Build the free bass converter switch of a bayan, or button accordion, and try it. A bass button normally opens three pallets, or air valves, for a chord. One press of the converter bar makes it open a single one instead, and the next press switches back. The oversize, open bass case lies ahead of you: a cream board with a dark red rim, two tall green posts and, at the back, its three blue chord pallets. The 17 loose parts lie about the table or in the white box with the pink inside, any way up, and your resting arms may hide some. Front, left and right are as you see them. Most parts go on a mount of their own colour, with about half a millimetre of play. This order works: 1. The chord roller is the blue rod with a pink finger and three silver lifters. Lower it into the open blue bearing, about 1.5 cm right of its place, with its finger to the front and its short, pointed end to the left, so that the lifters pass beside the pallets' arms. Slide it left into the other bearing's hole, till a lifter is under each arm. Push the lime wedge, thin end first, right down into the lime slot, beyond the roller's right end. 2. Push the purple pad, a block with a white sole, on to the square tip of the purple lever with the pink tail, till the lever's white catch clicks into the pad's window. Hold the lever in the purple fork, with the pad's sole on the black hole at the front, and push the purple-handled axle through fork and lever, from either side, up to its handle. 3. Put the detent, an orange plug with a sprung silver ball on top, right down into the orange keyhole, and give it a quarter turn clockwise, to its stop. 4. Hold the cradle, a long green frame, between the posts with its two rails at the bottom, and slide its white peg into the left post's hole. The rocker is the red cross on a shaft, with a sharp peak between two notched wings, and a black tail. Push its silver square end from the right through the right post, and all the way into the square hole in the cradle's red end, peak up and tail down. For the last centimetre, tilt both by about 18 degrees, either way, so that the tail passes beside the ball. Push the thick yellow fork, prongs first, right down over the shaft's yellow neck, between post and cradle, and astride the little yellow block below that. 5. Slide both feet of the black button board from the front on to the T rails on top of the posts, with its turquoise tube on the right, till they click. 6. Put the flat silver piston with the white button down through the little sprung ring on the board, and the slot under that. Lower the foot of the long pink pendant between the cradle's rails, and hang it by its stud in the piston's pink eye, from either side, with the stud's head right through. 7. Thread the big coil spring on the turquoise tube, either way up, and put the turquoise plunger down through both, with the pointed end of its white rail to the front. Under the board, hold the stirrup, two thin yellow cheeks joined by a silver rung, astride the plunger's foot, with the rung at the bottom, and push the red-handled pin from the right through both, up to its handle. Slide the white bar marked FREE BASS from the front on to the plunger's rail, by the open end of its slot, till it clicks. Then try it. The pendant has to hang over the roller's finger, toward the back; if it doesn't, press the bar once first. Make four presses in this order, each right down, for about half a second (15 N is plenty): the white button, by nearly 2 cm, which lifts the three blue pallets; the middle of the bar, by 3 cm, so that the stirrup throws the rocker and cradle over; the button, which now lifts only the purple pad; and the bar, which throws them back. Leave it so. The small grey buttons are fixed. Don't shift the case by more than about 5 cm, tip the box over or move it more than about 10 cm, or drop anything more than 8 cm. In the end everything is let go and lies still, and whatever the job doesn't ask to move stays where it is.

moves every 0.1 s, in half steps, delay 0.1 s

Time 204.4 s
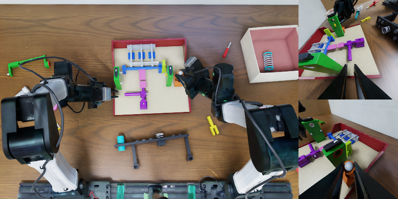C572 R527704347431540560566501575023 L469709324588545517504527404016

R506514499
R506512499
R506512499
R506512499
R506512499
R506510499
R506510499
R506510499
R506510499
R504510499
R504510499
R504510499
R504510499
R504510499
R504510499
R504504499
R506498499
R506490499
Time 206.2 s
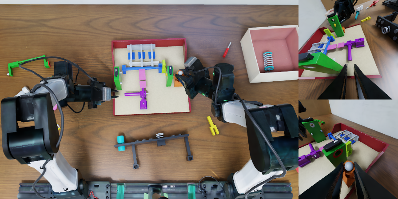C572 R527704347430540559565501576023 L469709324588545517504527404016

R506484499
R507484497
R507486497
R506486499
